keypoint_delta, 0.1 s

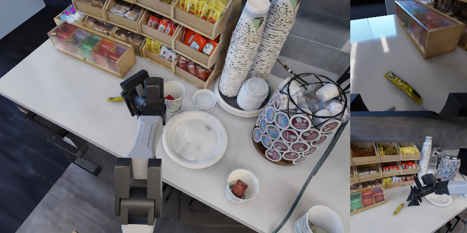R -160 730 523, -62 41 67, 74 2 68, 40. Camera 769, 0 85 53, 100 0 0

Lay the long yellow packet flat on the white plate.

R495504512500494503493494497
